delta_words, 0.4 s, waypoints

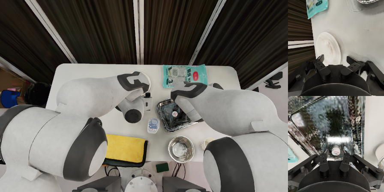R 193 873 263, -34 94 -1, 0 0 -100, 48. L -41 873 383, 0 76 64, 0 64 -76, 84. Camera 896, 1 92 39, 100 -1 0

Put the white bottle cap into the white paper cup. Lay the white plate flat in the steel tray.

R up 3 near 3 tipaway 0 open 1 L up 1 tipaway 0 open 1
